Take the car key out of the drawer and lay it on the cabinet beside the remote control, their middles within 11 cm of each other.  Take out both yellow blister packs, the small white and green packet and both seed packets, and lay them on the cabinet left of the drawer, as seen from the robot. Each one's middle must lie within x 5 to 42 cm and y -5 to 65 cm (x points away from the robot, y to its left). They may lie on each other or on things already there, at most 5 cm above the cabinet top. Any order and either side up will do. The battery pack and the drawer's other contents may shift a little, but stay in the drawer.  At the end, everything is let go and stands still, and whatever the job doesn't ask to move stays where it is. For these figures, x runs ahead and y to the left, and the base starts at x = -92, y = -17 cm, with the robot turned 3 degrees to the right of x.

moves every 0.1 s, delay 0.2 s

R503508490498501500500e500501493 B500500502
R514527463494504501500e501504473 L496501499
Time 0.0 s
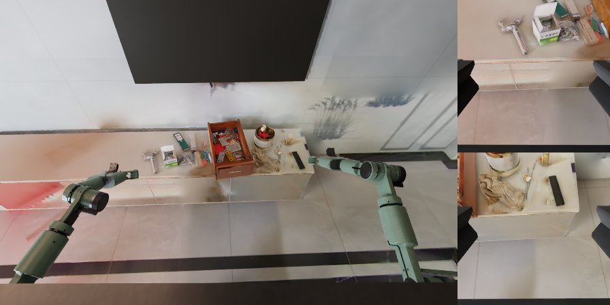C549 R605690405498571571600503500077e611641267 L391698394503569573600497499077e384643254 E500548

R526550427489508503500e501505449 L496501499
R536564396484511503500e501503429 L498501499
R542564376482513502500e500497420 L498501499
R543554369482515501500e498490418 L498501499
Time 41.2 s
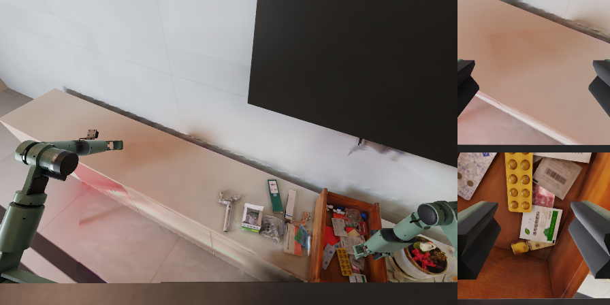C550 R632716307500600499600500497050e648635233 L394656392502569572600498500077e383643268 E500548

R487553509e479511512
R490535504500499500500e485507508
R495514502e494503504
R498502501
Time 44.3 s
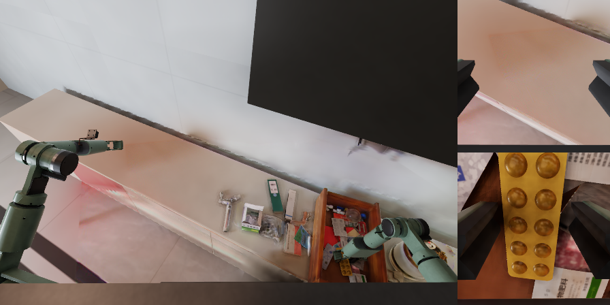C550 R627746311500600499600500497051e639640238 L394656392502569572600498500077e383643268 E500548

R500499500500500500494
R500498500500500500494
R500498500500500500482
R500499500500500500486
R500500500500500500492
R500500500500500500494
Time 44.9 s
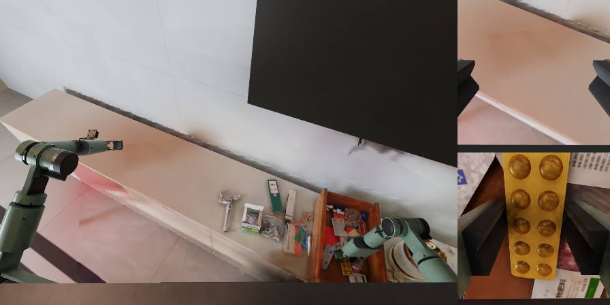C550 R627745312501600500600499497039e639640238 L394656392502569572600498500077e383643268 E500548

R500500500500500500494
R500500500500500500494
R499485502500501500504
R497471504
R493459510502492499500
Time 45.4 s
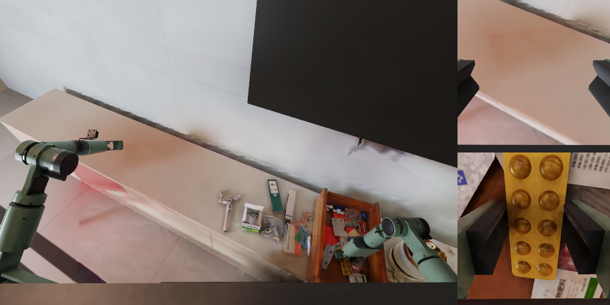C550 R627744312500600500600500497038e639640239 L394656392502569572600498500077e383643268 E500548

R490452515503484499500
R486453522504481499500
R483456527504481498500
R479459530504481498500
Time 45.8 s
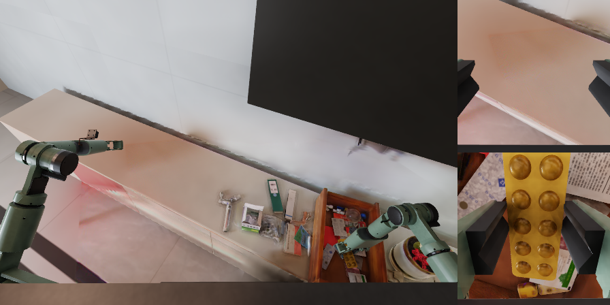C550 R624727316501600502599499512038e643638241 L394656392502569572600498500077e383643268 E500548

R478461533505481499500
R477463535505481499500
R476465536505482498500
R474467538505482498500
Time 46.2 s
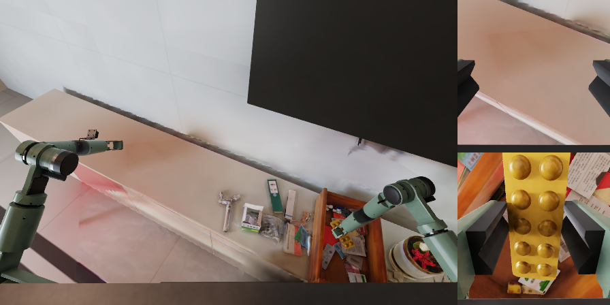C549 R606707332501600509592495539038e636634256 L385653396502569572600498499077e374640272 E500548

R473468538504481499500
R484481523502489499500
R496494507
hold
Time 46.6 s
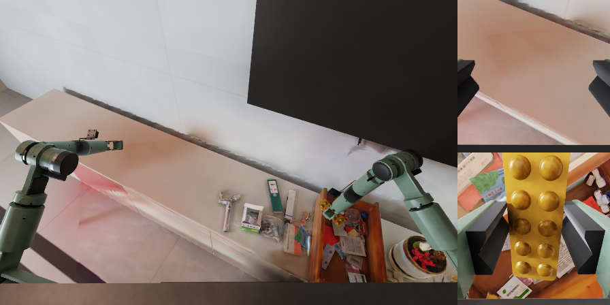C549 R595694347500599515578490561038e635634271 L385653395502569572600498499077e374640272 E500548

hold
hold
R498503503e499501500
R493508510500499501500e495501504
R488517518500497502500e490502508
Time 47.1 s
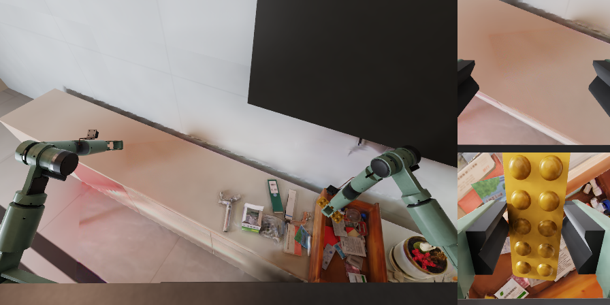C550 R604696344500599515577490562038e643637271 L394656392502569572600498500077e383643268 E500548

R481523527501495503500e485503513
R476529532502493503500e481503517
R473534536502492502500e477502520
R471537537502492501500e473501524
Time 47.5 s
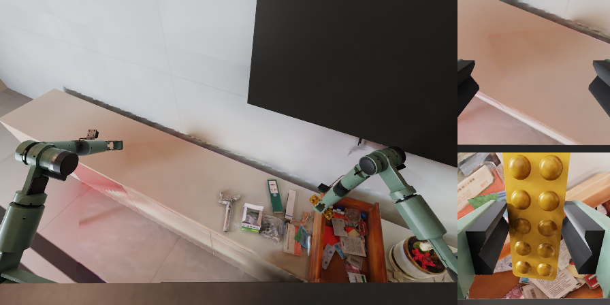C550 R598705353497599516574492567038e639637275 L394656392502569572600498500077e383643268 E500548

R470539537502491501500e472500525
R472540534502490500500e471498525
R474538531503490499500e471497524
R477535528503490498500e472496522
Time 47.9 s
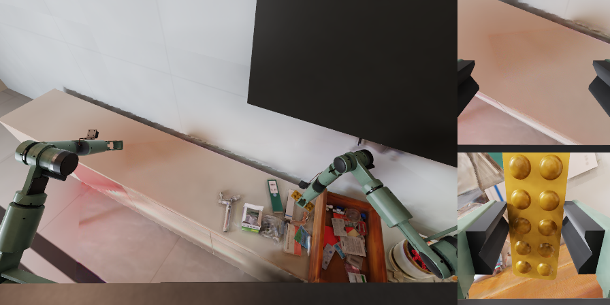C550 R587721368493598518565491576038e628638284 L394656392502569572600498500077e383643268 E500548

R481531524503490497500e474495521
R484526520503491497500e478495518
R488520515503493497500e482495514
R492514511502495497500e486496510
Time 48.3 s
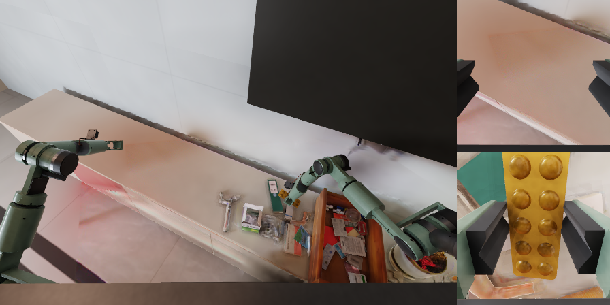C550 R578736379493598521552486584038e617636293 L394656392502569572600498500077e383643268 E500548

R495508506501496498500e491498506
R498503503e497500502
hold
hold
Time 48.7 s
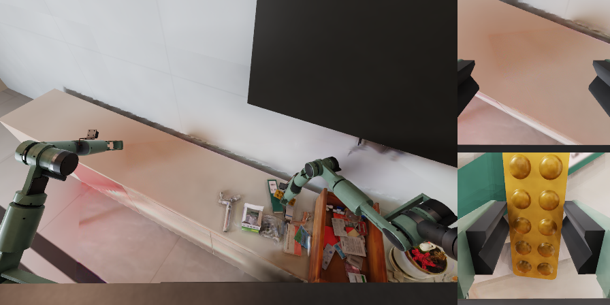C550 R576741383495597522546482587038e612634297 L394656392502569572600498500077e383643268 E500548

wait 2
R499501500
R500503500
R500504500
R500504500
R500503500
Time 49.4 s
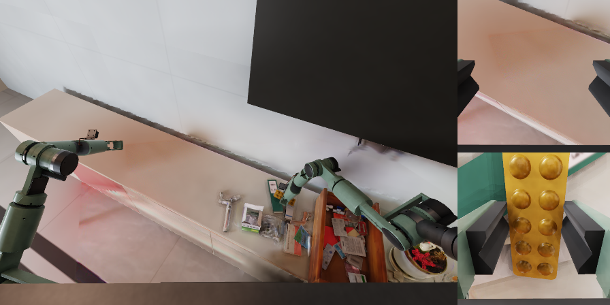C550 R576742383495597523545482587038e611634298 L394656392502569572600498500077e383643268 E500548

R500503500
R500504500
R500504500
R500504500
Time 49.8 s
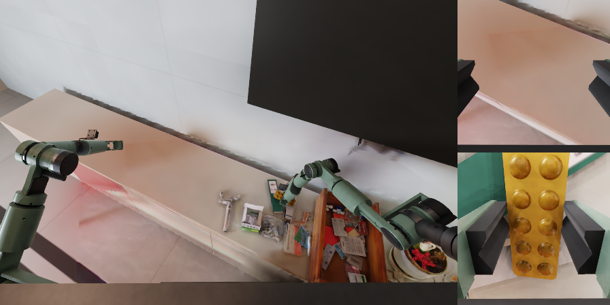C550 R576743383495597523545482587038e611634298 L394656392502569572600498500077e383643268 E500548

R500504500
R499504500
R500500500
R500500500
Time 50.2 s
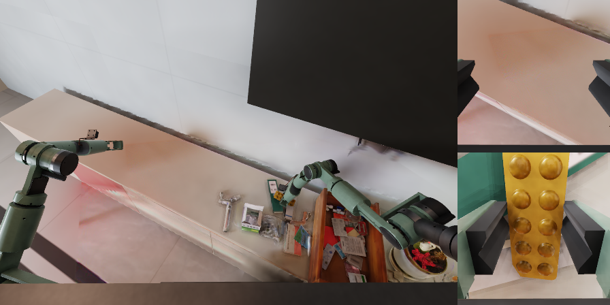C550 R576745383495597523545482587038e610634298 L394656392502569572600498500077e383643268 E500548

hold
hold
R500501500500500500514
R500501500500500500512
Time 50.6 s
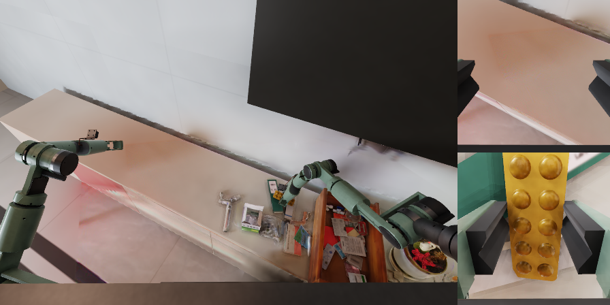C550 R575745383495597523545481587038e610634298 L394656392502569572600498500077e383643268 E500548

R500500500500500500509
hold
hold
hold
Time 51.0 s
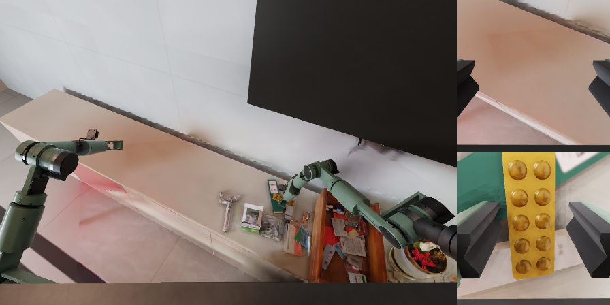C550 R576745383495597523545482587048e610634298 L394656392502569572600498500077e383643268 E500548

hold
R501485498
R501470497
R507460490498507503460
R511454483497515506460
R515456475497517507469
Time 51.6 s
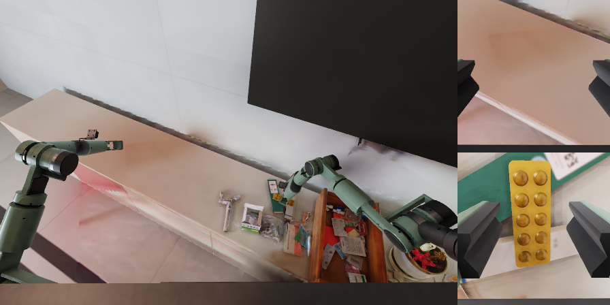C550 R575736382494597523547483587042e614635296 L394656392502569572600498500077e383643268 E500548

R517460469496517508489
R520465463496517508507
R521468461496517508506
R513484476497509504505
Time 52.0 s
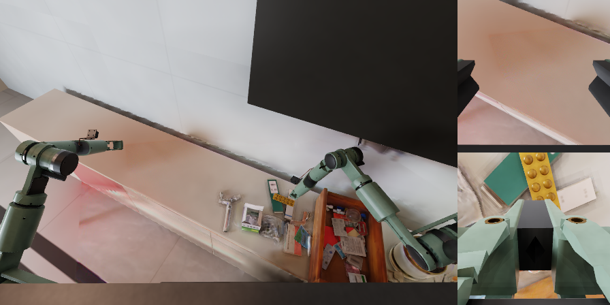C550 R581717371489597520569493572000e624638286 L394656392502569572600498500077e383643268 E500548

R505497493499502500505
R500500499500500500505
hold
hold
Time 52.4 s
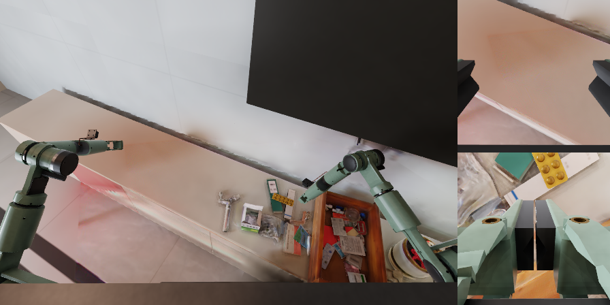C549 R577708366487597518577499563001e621636281 L385653396502569572600498499077e374640272 E500548

hold
R499501496500502502500e500502495
R495502484497509507500e499506481
R493503468494518514500e497510465
R496502457492527519500e496511448
R506500450489534521500e494510436
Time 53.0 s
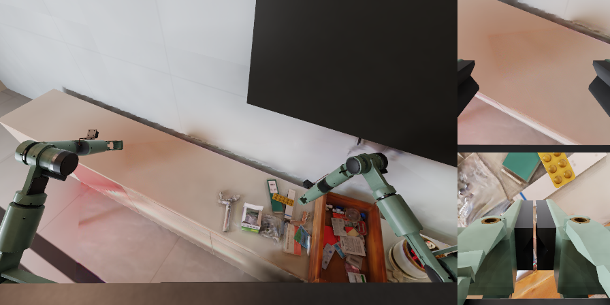C549 R576708364483597518581503559002e621637279 L385653396502569572600498499077e374640272 E500548

R519497447488538521500e493505430
R533495446488540519500e493500425
R545494447489540516500e493494427
R553493449490538512500e493489432
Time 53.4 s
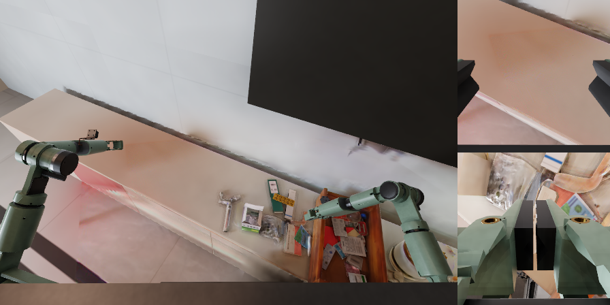C550 R589710339461590519592538504002e627643247 L394656392502569572600498500077e383643268 E500548

R553493453491533508500e493487443
R544493462493525505500e495488457
R527495476497515503500e497492473
R510499490499506501500e498496488
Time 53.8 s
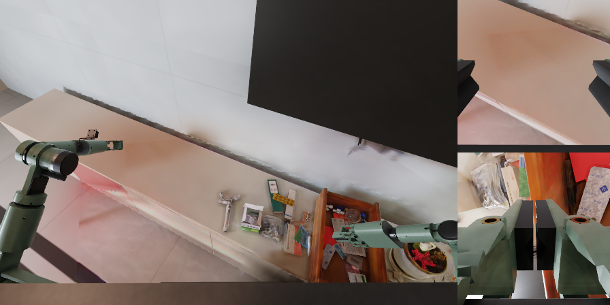C550 R609706320460587528573549453002e625640222 L394656392502569572600498500077e383643268 E500548

R501500498
hold
hold
hold
